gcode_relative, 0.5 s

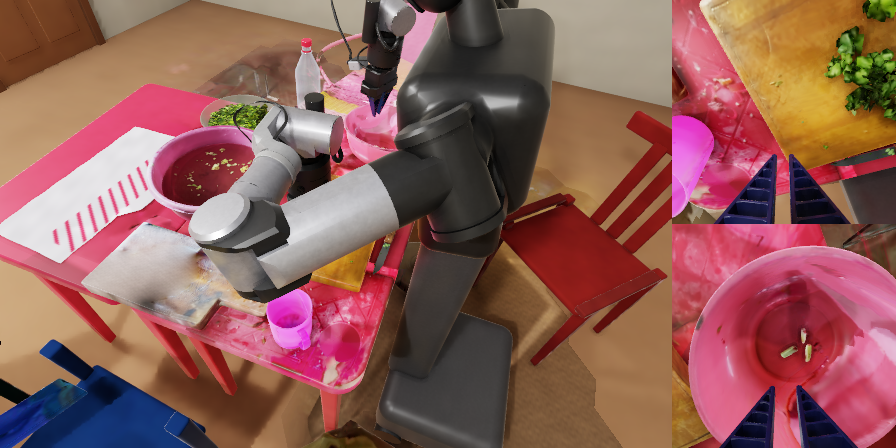R 245 -356 158, 12 -5 -99, -37 -93 0, 19. L 228 132 130, -1 -1 -100, -30 -95 1, 12. Camera -8 623 793, 24 -62 -75, -93 -37 1

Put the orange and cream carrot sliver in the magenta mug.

T1 G91 G1 X0.0 Y0.0 Z0.0 A0.0 B0.0 C0.0 S19.8
T2 G91 G1 X9.8 Y-122.7 Z-25.0 A0.0 B0.0 C-23.1 S10.7
